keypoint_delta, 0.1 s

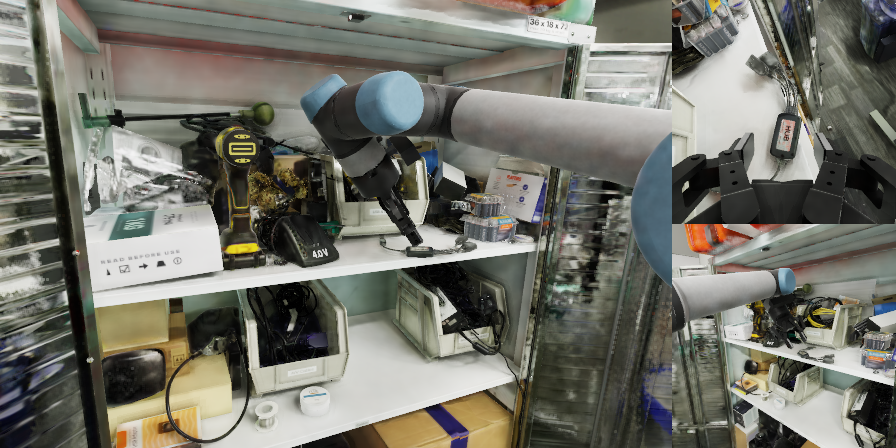R 140 164 692, 57 78 25, 8 25 -96, 53. Camera 535, 0 22 98, 100 -2 0

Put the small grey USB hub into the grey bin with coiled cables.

R507507514507507483497500480
